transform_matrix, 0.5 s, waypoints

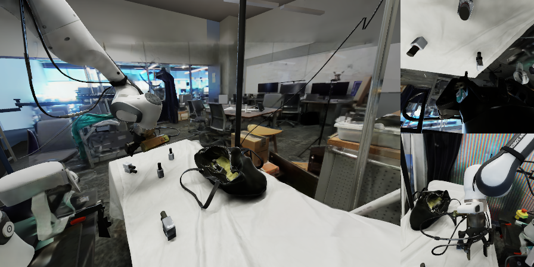R 398 281 129, -21 55 -81, -93 -36 0, 65. Camera 319 -472 435, 51 81 -30, 84 -54 -4
matrix: 0.291 -0.933 -0.209 0.398 -0.752 -0.359 0.553 0.281 -0.591 -0.003 -0.807 0.129; gripper: 0.065

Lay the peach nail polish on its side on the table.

matrix: 0.005 -1.000 -0.004 0.479 -0.819 -0.007 0.574 0.131 -0.574 0.001 -0.819 0.103
